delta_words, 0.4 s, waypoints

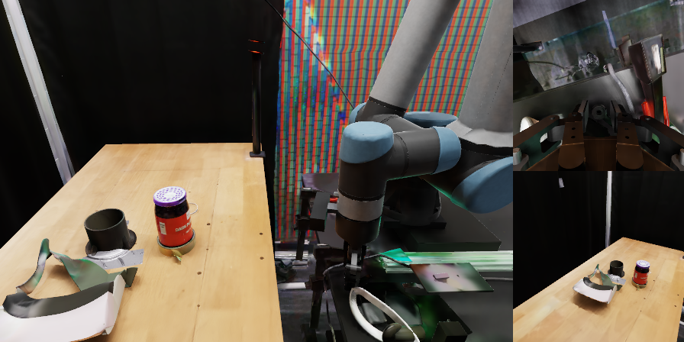R 184 467 459, 5 100 -2, 29 0 96, 27. Camera 471, 0 46 89, 100 0 0

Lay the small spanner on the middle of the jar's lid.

R right 0 tipaway 0 close 3
